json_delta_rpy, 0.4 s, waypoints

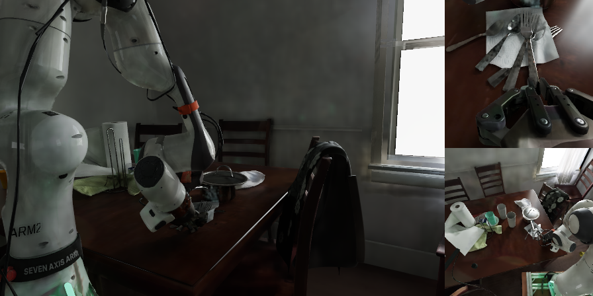R 404 62 15, 60 36 -71, 53 -85 1, 18. Camera -128 -609 430, 70 69 -20, 70 -72 -5

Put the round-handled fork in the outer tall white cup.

{"arm": {"position": {"x": -9.4, "y": -55.0, "z": 55.2}, "rotation": {"roll": -3.4, "pitch": -6.6, "yaw": 5.1}, "grip": 0.00}}
